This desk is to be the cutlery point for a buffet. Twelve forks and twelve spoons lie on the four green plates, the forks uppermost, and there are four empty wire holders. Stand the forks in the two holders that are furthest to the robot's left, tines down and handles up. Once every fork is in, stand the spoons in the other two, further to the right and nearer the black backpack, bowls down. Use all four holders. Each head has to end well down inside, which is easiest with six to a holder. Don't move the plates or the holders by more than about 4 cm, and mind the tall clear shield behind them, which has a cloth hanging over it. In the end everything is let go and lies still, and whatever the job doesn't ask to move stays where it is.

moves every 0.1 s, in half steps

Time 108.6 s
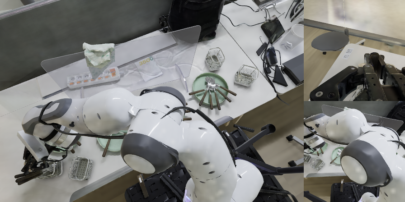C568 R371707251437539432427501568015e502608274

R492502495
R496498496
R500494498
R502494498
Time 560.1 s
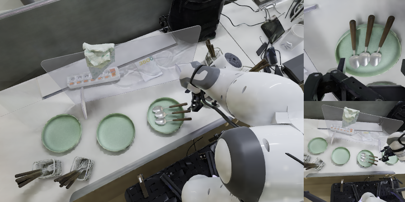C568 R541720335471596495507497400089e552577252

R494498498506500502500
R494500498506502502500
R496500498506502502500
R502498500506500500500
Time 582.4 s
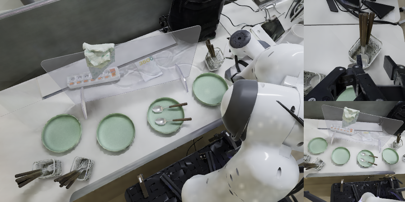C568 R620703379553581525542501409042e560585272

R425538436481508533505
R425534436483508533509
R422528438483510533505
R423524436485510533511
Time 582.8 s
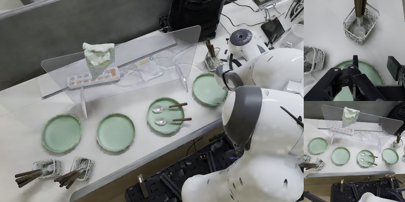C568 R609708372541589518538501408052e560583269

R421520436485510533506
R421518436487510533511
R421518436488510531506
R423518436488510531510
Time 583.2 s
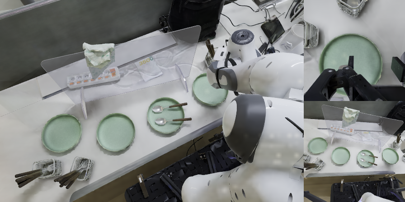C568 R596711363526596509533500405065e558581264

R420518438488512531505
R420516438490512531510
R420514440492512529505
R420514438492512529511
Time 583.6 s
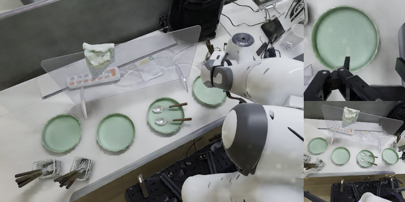C568 R584714354512599503527500404076e557579259

R420512438494512530506
R420512440494512530511
R418510440494514528506
R416510440494514528506
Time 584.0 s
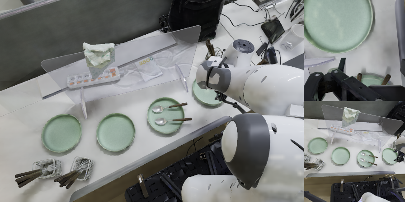C568 R573716346499600499520499402087e556578255

R414508441496514526500
R412508441498514526500
R414506441498514526500
R414506441498514526500
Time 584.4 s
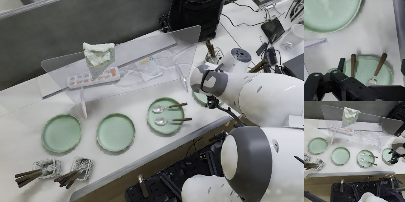C568 R560718337488599497514499401089e554577250

R418504446498514526500
R439500461500510520500
R444500466501510516500
R450498472501510516500
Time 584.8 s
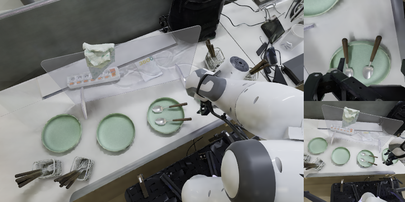C568 R552719330479598497508499400089e554576245

R450500474503510514500
R457500481503508512500
R463500485503506512500
R469498490503506510500
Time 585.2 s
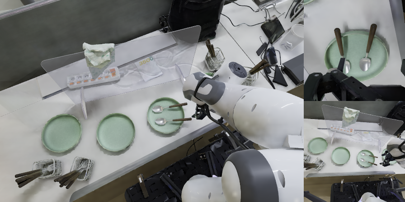C568 R546720325474597497505498400089e553576242

R472498494503506508500
R476498496503506508500
R478498498504504506500
R478500500506504506500
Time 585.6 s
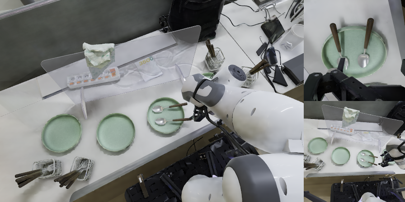C568 R543720323472596497504498400089e553576241

R478500500506504506500
R480500502506504506500
R486500505506504506500
R489498509504504504500
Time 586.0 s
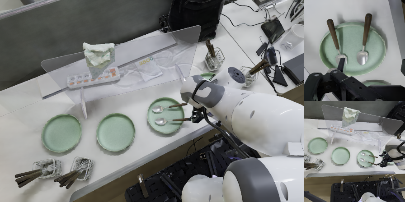C568 R541720322470595497503498400089e553575240

R493498512504502502500
R493498512
R493498512
R495498510
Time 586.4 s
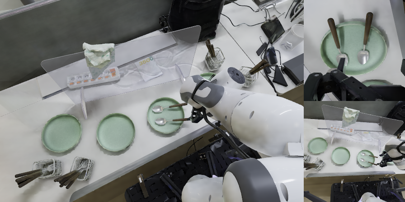C568 R541720322470595498502499400089e553575240

R497498508
R502500506
R502500504
hold
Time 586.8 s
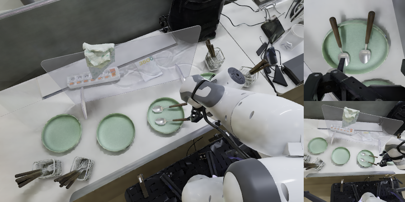C568 R541720323470595499502500400089e553575240

hold
hold
hold
R508520499500500500460
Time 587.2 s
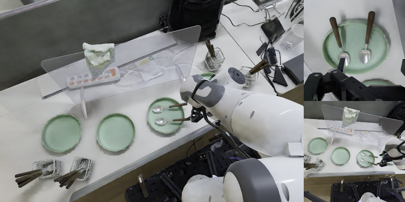C568 R541720323469595499502500400087e553576240

R514538497500502500460
R525562492500502500460
R531582486498500500462
R533596484496500498472
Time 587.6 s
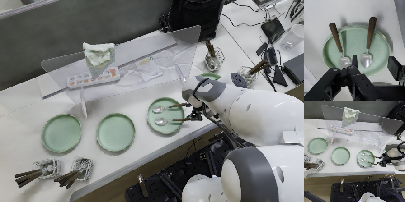C568 R542724323468595502501502400054e553576244

R533602486494498498482
R527598490494498498492
R520590498
R516578503
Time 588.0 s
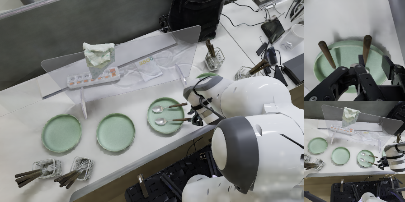C568 R547737320468595501501501400036e552579258

R509556509
R503548508
R499542510
R495538508
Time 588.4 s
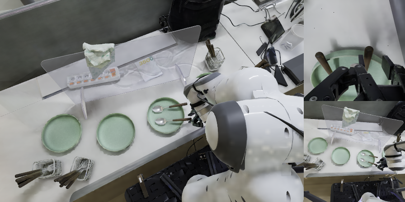C568 R548743320468595500501501400036e551582266

R496538506
R496534504
R496532504
R496532506
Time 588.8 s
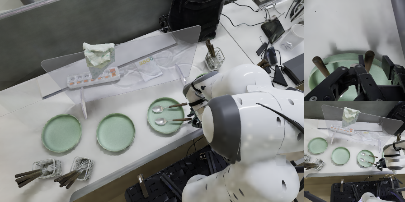C568 R548746320469595500501500400036e550583269

R496532506
R496528506
R496522506
R498518506
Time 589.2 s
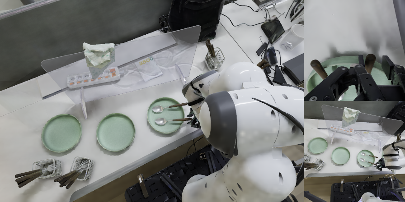C568 R548748320469595500501500400036e549585272

R498514506
R498512504
R498510504
R498510504
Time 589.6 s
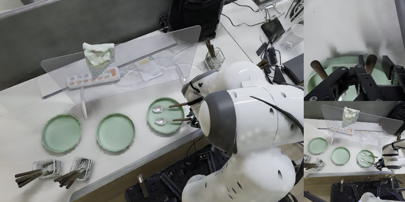C568 R547749320469595499502500400036e549585273

R500508502
R500506502
R502502500
hold
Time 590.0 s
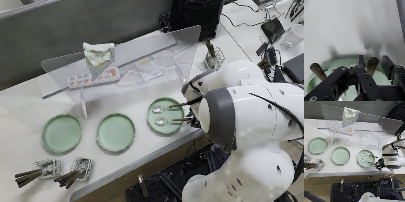C568 R548750321469595499501499400036e550586275

hold
hold
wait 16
R498500496
R498500496500500500464
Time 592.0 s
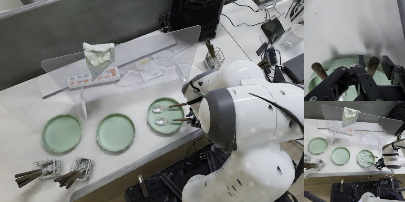C568 R548750321469595499501500400034e550586274

R498500496500500500464
R498500498500500500468
R498500500500500500479
R498500500500500500485
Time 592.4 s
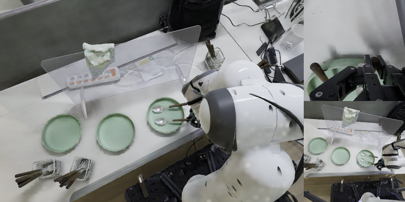C568 R547750320469595499502500400016e550586274

R498500502500500500485
R498500502500500500485
R500500502
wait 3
R500492500
R500484500
R502468500
R502456498
R508438501498502496490
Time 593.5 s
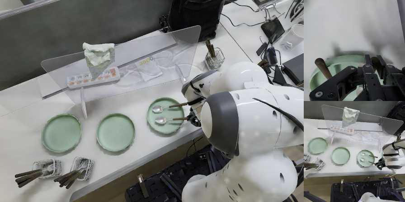C568 R548747322470595500503501400015e550584270

R512424501498502496490
R521416508499500492490
R533414513497498488490
R545420519497496484490
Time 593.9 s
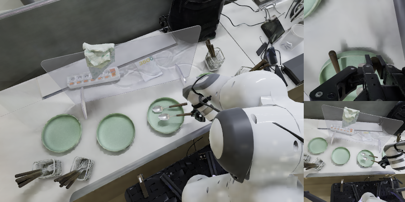C568 R552736325476597500505502400015e552580260

R554430522498496480490
R562440527498496478490
R568448529496496476490
R574452534496496476490
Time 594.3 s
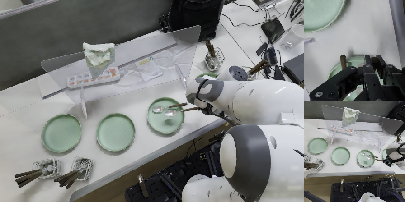C568 R560727330487599501511503401015e554577251

R579454540496496474490
R583456544498496474490
R585458547498496472490
R585458547498498472490
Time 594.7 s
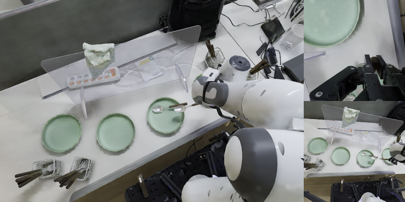C568 R570720337500600503516503401015e556577249

R585458547498498472490
R585456549498496472490
R587456549498496472490
R589456549498496472490
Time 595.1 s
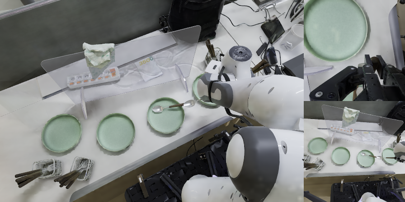C568 R580713344513599506521503402015e556577249

R591458549498498472490
R590460551498498472490
R590462551500498472490
R592464553500496472490
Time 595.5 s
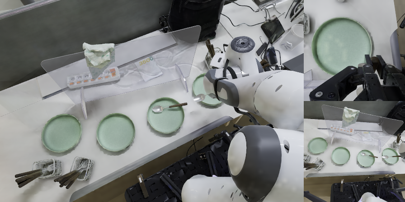C568 R589705352524597510526504404015e557577249

R592468555500496470490
R594470557500498470490
R594470557500498472490
R594472559500498472490
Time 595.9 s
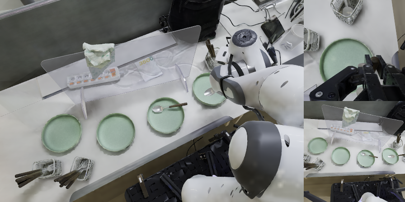C568 R599698359534593515532504405015e558577251

R596472561500498472490
R598474562502498472490
R597476564502498472490
R597478566504496470490
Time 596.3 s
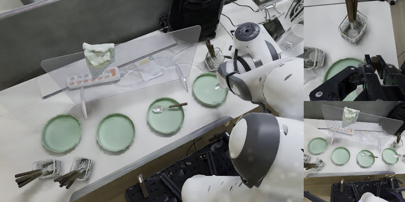C568 R609691366544588519536502407015e559578254

R597480570506496470490
R597486574508494471490
R597490575510494471490
R598496578510494471490
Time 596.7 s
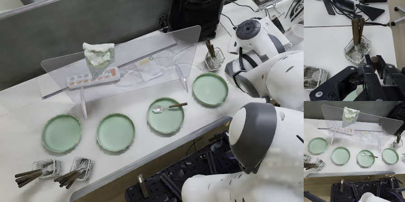C568 R620686375554580526541501409015e560579259

R598502578510494471490
R578508562508496479490
R572516558507498481490
R568518553507498484490
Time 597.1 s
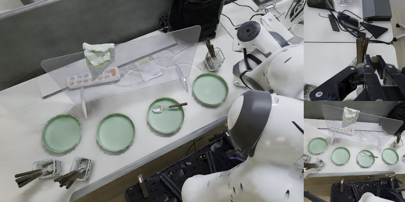C568 R628684382561573531545500411015e561582265

R566518551507498484490
R561518543505500486490
R557520538505500490490
R552520534503502492490
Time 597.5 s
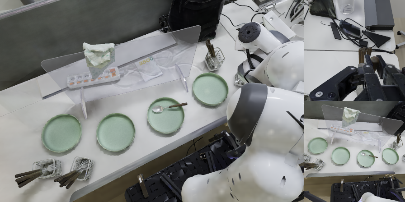C568 R633685386563570533546500411015e562584269

R548520530503502492490
R546520528503502492490
R542520525502500494490
R542522523502502494490
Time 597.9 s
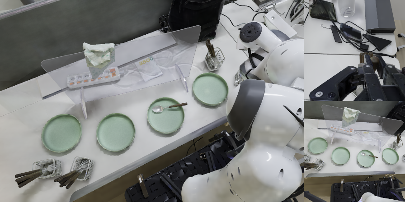C568 R636685388564569534546500411015e562585272

R545522521
R541522521
R535520519
R531520516
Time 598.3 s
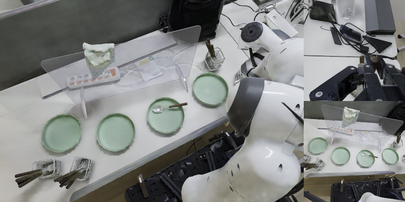C568 R638686389565568534546500411015e563586273

R527518514
R527518512
R527518512
R523516510
